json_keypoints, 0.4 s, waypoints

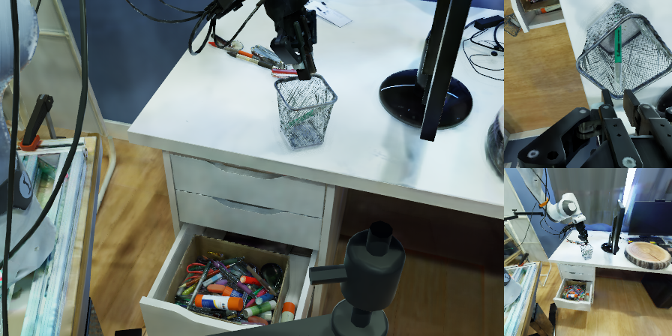R 474 286 166, 30 -21 -93, 57 82 -1, 19. Camera 280 -536 708, 9 73 -68, 99 -12 0
{"arm": {"points": [438.2, 311.4, 278.1, 462.6, 269.4, 166.6, 485.0, 301.9, 166.3]}}

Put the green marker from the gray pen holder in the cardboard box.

{"arm": {"points": [454.4, 319.4, 280.2, 480.3, 278.9, 168.4, 502.0, 312.4, 168.4]}}
